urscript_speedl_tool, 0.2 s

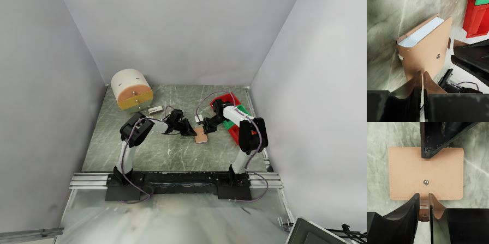R 167 895 478, -61 79 -12, -18 0 98, 12. L 104 923 478, 85 51 14, 50 -86 10, 0. Camera 956, 3 85 52, 100 -3 0

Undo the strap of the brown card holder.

speedl(in_tool([-0.022, 0.000, -0.002, 0.00, 0.01, 0.01]), a=5) # right
rq_move(255) # right
speedl(in_tool([0.000, 0.000, 0.000, -0.01, 0.01, -0.01]), a=5) # left
rq_move(255) # left
